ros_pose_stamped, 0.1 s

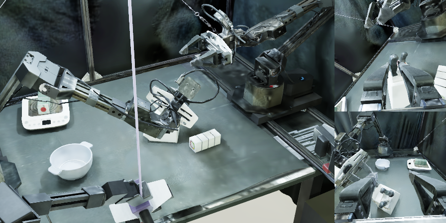R 15 -178 260, 5 100 -6, 100 -5 2, 63. L -45 -115 183, 74 -66 -12, -62 -60 -51, 15. Camera -1076 450 910, 74 -38 -56, -46 -89 0
right_pose: {position: {x: 0.0154, y: -0.1775, z: 0.2605}, orientation: {x: -0.522, y: -0.509, z: -0.501, w: 0.466}}
right_gripper: {position: 0.0632}
left_pose: {position: {x: -0.0451, y: -0.1154, z: 0.1828}, orientation: {x: 0.601, y: -0.445, z: 0.661, w: 0.062}}
left_gripper: {position: 0.0145}

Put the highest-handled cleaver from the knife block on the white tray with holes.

right_pose: {position: {x: 0.0153, y: -0.1774, z: 0.2603}, orientation: {x: -0.522, y: -0.509, z: -0.501, w: 0.466}}
left_pose: {position: {x: -0.0620, y: -0.1357, z: 0.2263}, orientation: {x: 0.600, y: -0.444, z: 0.662, w: 0.066}}
left_gripper: {position: 0.0012}
